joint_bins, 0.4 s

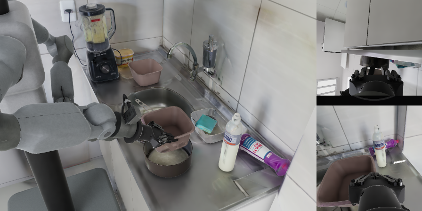R joints 7 -16 -71 129 98 2 22, 448 -390 168, 83 4 -56, -7 -98 -17, 4. L joints 24 -58 84 -100 148 27 43, 301 -148 46, 60 -79 -10, 79 61 -9, 47. Camera 112 -1018 838, 32 74 -59, 92 -40 0

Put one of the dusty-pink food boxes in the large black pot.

128 125 128 125 129 127 122 0 128 128 128 128 128 128 128 136
